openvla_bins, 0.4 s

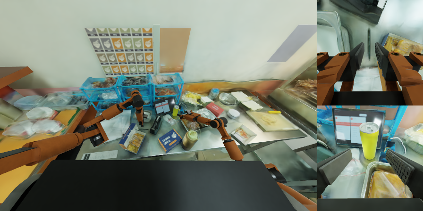R 211 72 840, -41 -13 90, 87 -35 34, 71. L -138 158 766, 0 69 72, -2 72 -69, 24. Base. Camera 770, 1 -69 -73

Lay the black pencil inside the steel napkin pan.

128 128 128 128 128 128 255 125 134 139 130 126 127 91 128 128 128
